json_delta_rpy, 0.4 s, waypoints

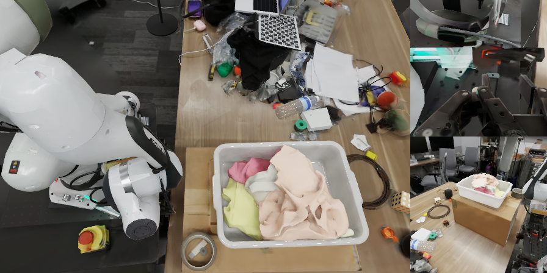R 166 50 165, -16 73 -66, 97 24 4, 36. Camera 357 -295 1008, 3 46 -89, 100 -4 1

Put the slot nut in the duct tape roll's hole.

{"arm": {"position": {"x": -4.2, "y": -2.9, "z": -10.5}, "rotation": {"roll": -1.0, "pitch": 1.7, "yaw": 0.5}, "grip": 0.39}}
